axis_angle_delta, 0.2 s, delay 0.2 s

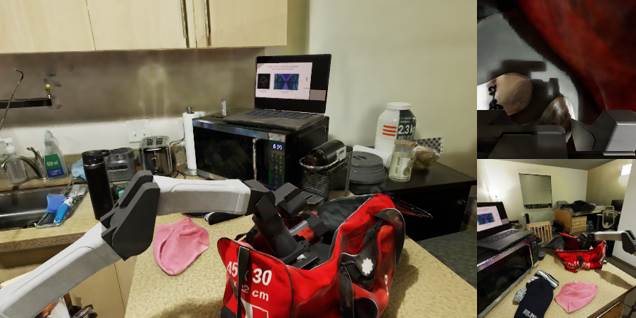R 534 -200 47, 27 -46 -85, -56 -79 25, 56. Camera 115 -529 561, 61 72 -34, 75 -65 -4

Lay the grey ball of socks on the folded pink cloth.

position: 2.1 0.8 8.5; rotation: -0.22 -0.84 0.49 10.3; gripper: 1.6
